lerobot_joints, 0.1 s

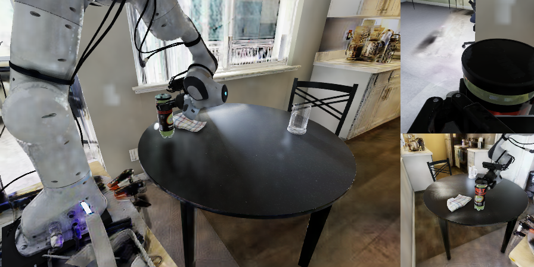R joints -6 22 6 -124 66 98 34, 458 237 186, -27 91 -31, 96 28 0, 73. Camera -7 -556 503, 59 66 -47, 74 -67 -1
{"j1.pos": -5.5, "j2.pos": 22.3, "j3.pos": 6.1, "j4.pos": -124.0, "j5.pos": 65.9, "j6.pos": 97.7, "j7.pos": 33.6, "grip.pos": 83}

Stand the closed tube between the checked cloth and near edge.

{"j1.pos": -6.1, "j2.pos": 22.6, "j3.pos": 6.2, "j4.pos": -123.7, "j5.pos": 65.3, "j6.pos": 97.0, "j7.pos": 33.8, "grip.pos": 38}
